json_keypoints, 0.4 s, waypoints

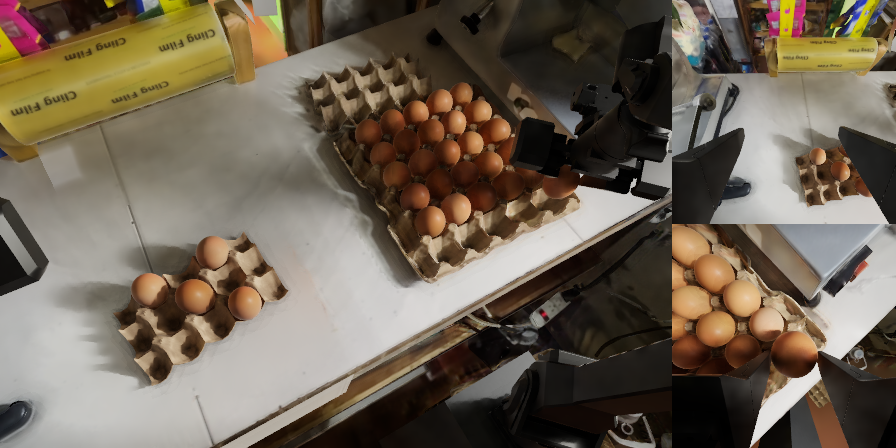R 236 -456 102, 22 -22 -95, -71 -70 -1, 41. L 351 219 290, 76 -3 -65, -3 -100 1, 86. Camera 70 5 611, 43 -23 -87, -47 -88 1
{"right": {"points": [209.2, -429.1, 215.9, 257.9, -434.2, 102.2, 214.5, -477.0, 101.8]}, "left": {"points": [260.0, 222.0, 367.9, 350.0, 165.6, 290.9, 352.8, 271.5, 289.5]}}

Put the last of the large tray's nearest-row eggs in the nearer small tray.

{"right": {"points": [209.9, -429.0, 250.4, 257.5, -435.4, 136.9, 217.7, -474.9, 136.3]}, "left": {"points": [260.0, 222.1, 367.9, 350.0, 165.7, 290.9, 352.8, 271.6, 289.6]}}
